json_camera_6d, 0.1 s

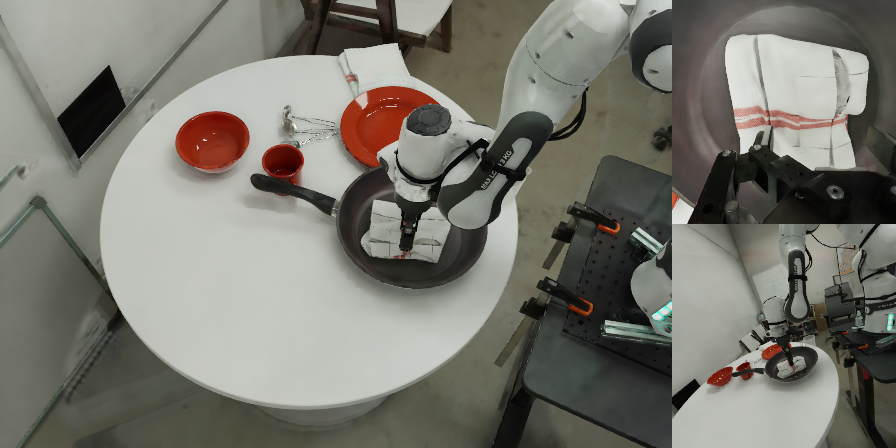R 145 13 1328, -1 53 85, -19 83 -52, 88. Camera 1192, 0 -54 -84
{"arm": {"position": [0.145, 0.013, 1.328], "rotation": [0.982, 0.167, -0.092, -0.190, 0.832, -0.520], "gripper": 0.088}}

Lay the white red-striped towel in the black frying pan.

{"arm": {"position": [0.147, -0.013, 1.282], "rotation": [0.982, 0.163, -0.099, -0.190, 0.828, -0.528], "gripper": 0.088}}
